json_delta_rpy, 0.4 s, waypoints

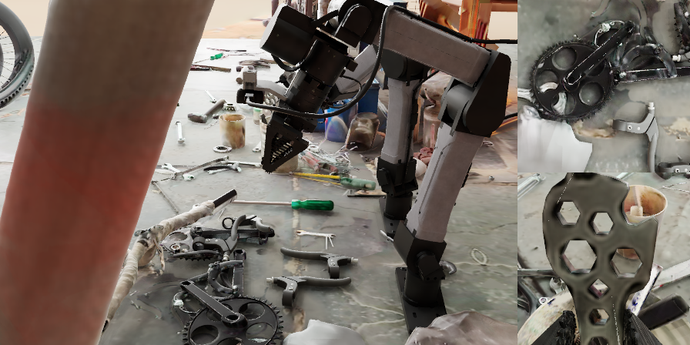R 322 -504 183, 76 -51 -40, -56 -83 -2, 28. L 275 218 314, 47 2 -88, 2 -100 -1, 94. Camera 206 1013 612, 10 -92 -38, -99 -11 0

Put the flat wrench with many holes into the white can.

{"right": {"position": {"x": 0.2, "y": -2.0, "z": 16.0}, "rotation": {"roll": -1.9, "pitch": -1.8, "yaw": -0.2}, "grip": 0.01}, "left": {"position": {"x": 0.0, "y": -0.2, "z": 0.1}}}
